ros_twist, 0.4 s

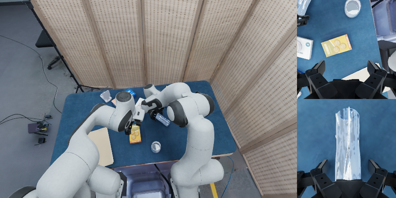R 475 -116 25, -27 -25 -93, -72 69 2, 80. L 285 85 283, 0 0 -100, -98 22 0, 85. Camera -106 -13 1163, 56 -2 -83, -4 -100 -1

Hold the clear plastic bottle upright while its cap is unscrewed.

right_twist: {linear: {x: -0.001, y: 0.000, z: -0.001}, angular: {x: -0.01, y: -0.01, z: -0.02}}
right_gripper: {position: 0.037}
left_twist: {linear: {x: 0.000, y: 0.000, z: 0.000}, angular: {x: 0.00, y: 0.00, z: 0.00}}
left_gripper: {position: 0.085}
